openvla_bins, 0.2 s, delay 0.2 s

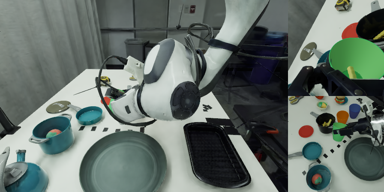R -91 12 567, -49 2 87, 82 36 45, 75. Camera 420, -1 -87 -49

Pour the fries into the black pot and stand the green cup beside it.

128 133 131 141 128 102 102
